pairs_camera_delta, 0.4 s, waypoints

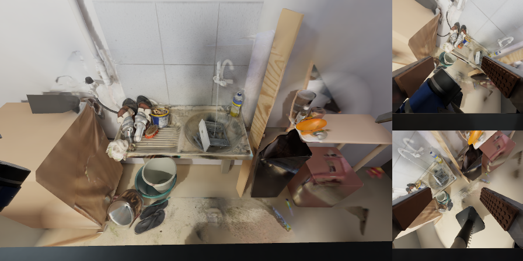R 459 1 395, -5 18 98, 76 64 -8, 75. L -486 31 391, 7 -3 100, 85 -53 -8, 75. Base. Camera 905, 0 -71 -71

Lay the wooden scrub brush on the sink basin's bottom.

L: position x=+0 y=+0 z=+0 rotation rx=+0.0 ry=-0.1 rz=+0.0 | base forward=+19 left=-1 turn_left=+0.3
